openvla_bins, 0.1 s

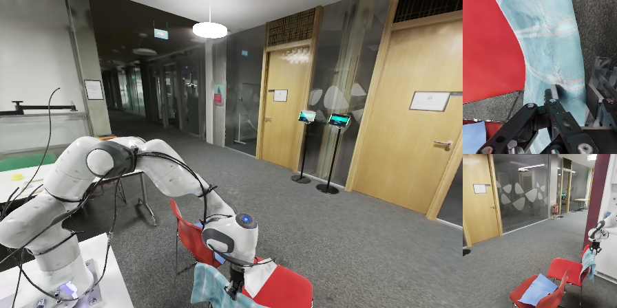R 20 524 704, -8 93 35, -64 22 -74, 35. Camera 1495, 3 -95 -30

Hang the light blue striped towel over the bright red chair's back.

128 129 129 128 129 128 1
